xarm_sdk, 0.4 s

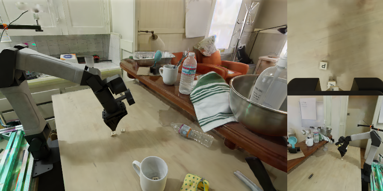R 290 -91 53, 37 -11 -92, -30 -95 -1, 15. Camera 125 -590 488, 48 74 -47, 85 -53 3
arm.set_servo_cartesian([289.7, -91.3, 52.5, -179.7, -22.7, -17.4])
arm.set_gripper_position(173)

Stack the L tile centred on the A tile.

arm.set_servo_cartesian([282.3, -85.3, 52.9, -180.0, -25.1, -17.5])
arm.set_gripper_position(105)
